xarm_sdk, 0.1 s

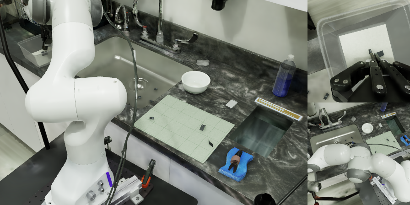R 392 653 49, -29 16 -94, 43 90 2, 6. Camera -439 -544 830, 64 44 -63, 57 -82 1
arm.set_servo_cartesian([391.6, 652.8, 48.7, 178.7, -19.2, 154.6])
arm.set_gripper_position(54)

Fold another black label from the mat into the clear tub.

arm.set_servo_cartesian([394.7, 654.9, 42.0, 178.7, -17.3, 153.3])
arm.set_gripper_position(4)
